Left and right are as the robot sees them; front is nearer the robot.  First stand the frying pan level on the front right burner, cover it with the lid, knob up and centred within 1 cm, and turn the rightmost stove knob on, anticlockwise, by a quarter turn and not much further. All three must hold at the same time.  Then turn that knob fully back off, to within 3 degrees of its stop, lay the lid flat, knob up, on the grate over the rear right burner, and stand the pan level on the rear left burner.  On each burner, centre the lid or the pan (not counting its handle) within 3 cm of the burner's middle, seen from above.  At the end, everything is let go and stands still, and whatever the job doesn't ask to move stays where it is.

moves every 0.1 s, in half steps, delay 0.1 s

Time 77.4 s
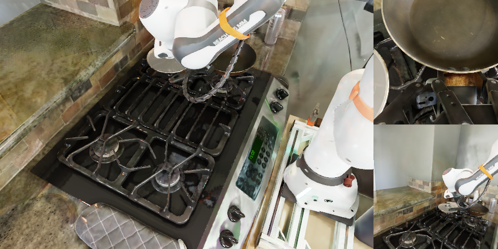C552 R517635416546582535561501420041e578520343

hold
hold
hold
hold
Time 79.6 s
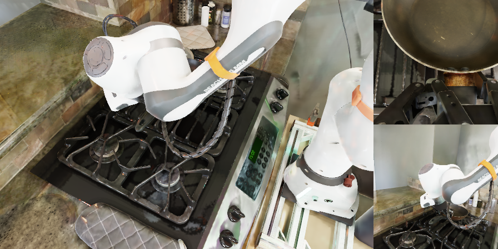C552 R483633376525583551590499457041e572521335

R420508446504470502490
R418508445504470502490
R418508445504470502490
R416508444504470502490
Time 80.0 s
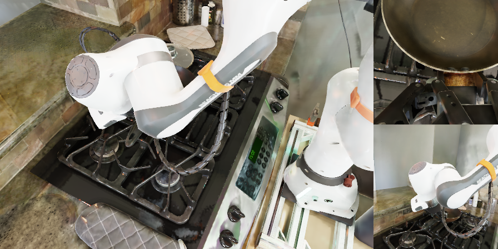C552 R474633365518583553595498470041e568522334

R416508444504470502490
R415508443503470504490
R415508443503470504490
R413510442503470504490
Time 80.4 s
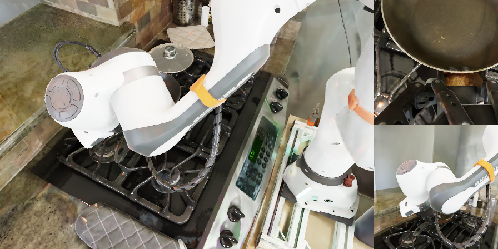C552 R464633355511583555598498483041e563524332

R413510442503470504490
R412510440503470504490
R412512440503470504490
R410512439503470504490
